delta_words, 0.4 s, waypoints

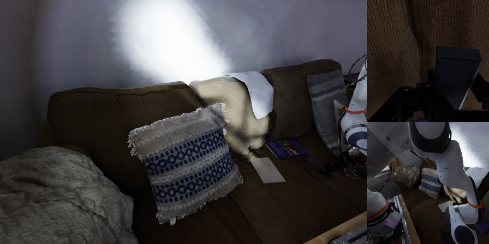R 801 776 740, -29 93 20, -92 -22 -31, 46. Camera 994, 4 56 83, 100 -7 0

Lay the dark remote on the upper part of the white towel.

R left 58 up 121 away 62 tipaway 3 tipright 2 close 40
